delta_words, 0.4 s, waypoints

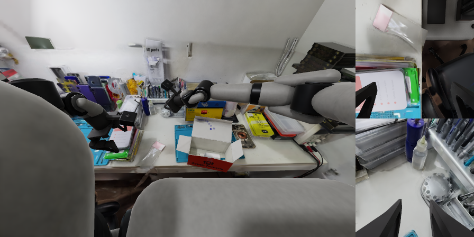R -52 402 487, -62 64 45, 53 -8 85, 33. L -209 366 249, 24 97 -1, 0 -1 -100, 89. Base. Camera 549, 0 72 70, 100 0 0

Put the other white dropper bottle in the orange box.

R left 56 down 30 away 59 tipaway 2 cw 3 tipleft 9 open 1 L tipaway 0 close 1 B500500500
